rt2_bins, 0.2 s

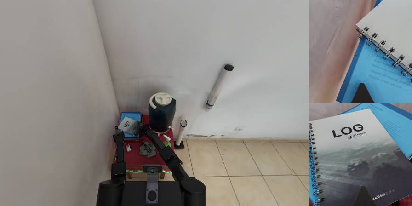R 582 136 144, 59 62 -52, 73 -69 0, 0. L 539 330 94, 65 25 -72, 37 -93 0, 0. Camera -96 12 1228, 69 -2 -72, 0 -100 3

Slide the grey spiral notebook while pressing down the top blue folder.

0 128 128 128 128 128 128 255 128 128 128 128 128 128 255
